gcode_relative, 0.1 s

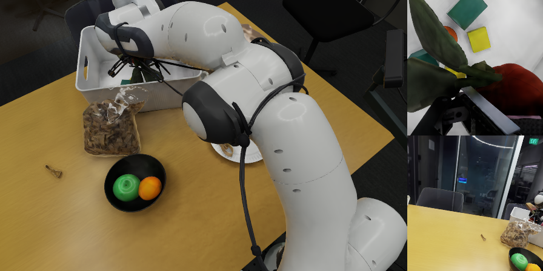R 816 -92 76, 21 -3 -98, 98 -1 21, 63. Camera 127 204 763, 37 -32 -87, -66 -75 0

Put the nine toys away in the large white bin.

G91 G1 X0.0 Y-0.1 Z-0.3 A0.0 B0.0 C0.0 S23.1
